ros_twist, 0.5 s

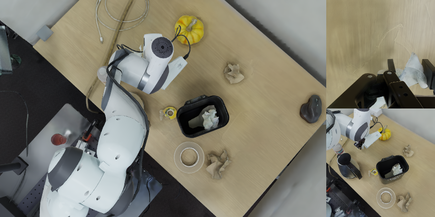R 523 83 94, -8 16 -98, -100 -1 8, 39. Camera 333 -157 1354, 8 7 -99, 65 -76 0

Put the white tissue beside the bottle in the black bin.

twist: {linear: {x: 0.000, y: 0.000, z: 0.000}, angular: {x: 0.00, y: -0.01, z: 0.00}}
gripper: {position: 0.000}
